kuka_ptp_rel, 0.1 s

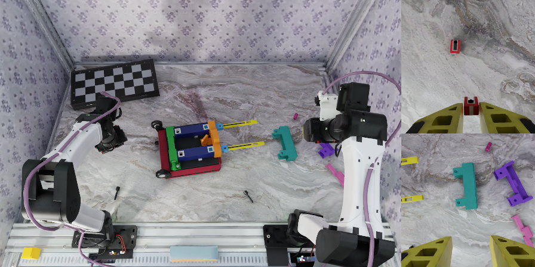R joints -12 65 78 -76 -7 -11, 242 -334 257, 47 1 -88, 2 -100 -1, 31. L joints -5 85 54 -44 -8 -33, 300 305 76, 26 13 -96, 49 -87 2, 11. Camera -170 -2 953, 50 0 -86, 0 -100 0

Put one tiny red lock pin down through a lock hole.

R: GRIP(31.5)
L: PTP_REL {A1 -2.12, A2 0.78, A3 5.33, A4 -4.76, A5 1.19, A6 5.19}
L: GRIP(0.0)
